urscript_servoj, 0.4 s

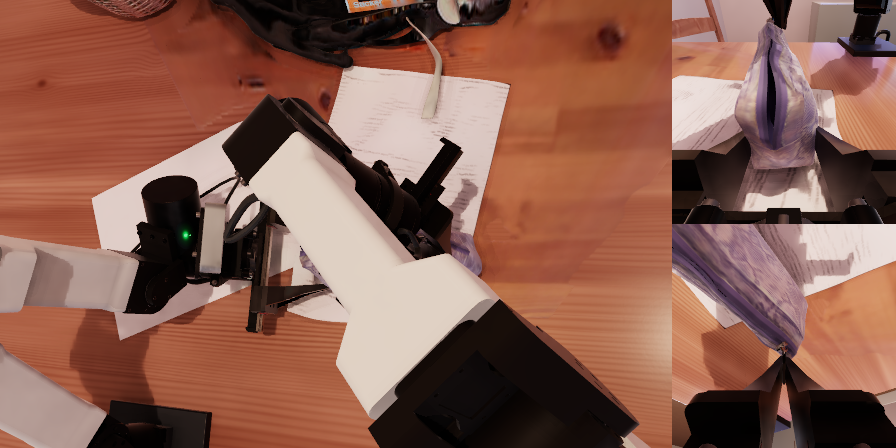R joints 46 121 100 -86 5 -10, 236 -70 105, -15 -25 -96, 82 -57 2, 2. L joints -13 114 27 38 70 44, 233 81 33, -1 -97 -25, -100 1 1, 53. Camera 150 -250 744, 16 41 -90, 7 -91 -40
servoj([0.8021, 2.1052, 1.7511, -1.4955, 0.0812, -0.1701]) # right
rq_move(248) # right
servoj([-0.2326, 1.9855, 0.4704, 0.6696, 1.2178, 0.7647]) # left
rq_move(101) # left

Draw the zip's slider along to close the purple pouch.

servoj([0.8260, 2.1399, 1.8175, -1.5160, 0.0354, -0.1128]) # right
rq_move(255) # right
servoj([-0.2327, 1.9887, 0.4708, 0.6760, 1.2143, 0.7613]) # left
rq_move(220) # left
